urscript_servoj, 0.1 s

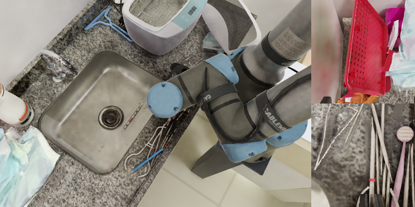R joints -35 -73 -153 -64 73 143, 260 -302 137, 4 -47 -88, -100 -9 0, 11. L joints -45 -53 -111 -85 71 41, 372 364 538, 50 0 -87, 0 -100 0, 88. Camera 157 4 874, 20 -30 -93, -83 -55 0
servoj([-0.6033, -1.2785, -2.6701, -1.1243, 1.2716, 2.5039]) # right
rq_move(224) # right
servoj([-0.7845, -0.9201, -1.9357, -1.4776, 1.2384, 0.7120]) # left
rq_move(0) # left

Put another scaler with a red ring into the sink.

servoj([-0.6068, -1.2815, -2.6751, -1.1161, 1.2703, 2.5007]) # right
rq_move(225) # right
